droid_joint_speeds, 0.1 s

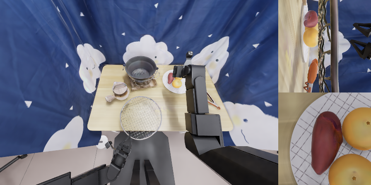R joints -13 5 -1 -97 -3 -6 71, 600 -246 195, 63 -6 -77, -11 -99 -1, 77. L joints -16 -29 -67 76 83 -48 48, 237 73 78, 89 -45 2, -1 2 100, 7. Torso joints 22. Base. Camera 219 23 638, 48 -1 -88, -2 -100 0

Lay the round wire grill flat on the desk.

[-0.13, -0.01, 0.00, 0.22, 0.02, -0.02, 0.15, 0.23, 0.09, 0.15, -0.02, -0.47, -0.02, -0.23, 0.01, 0.98, 0.000, 0.000, 0.000, 0.00]
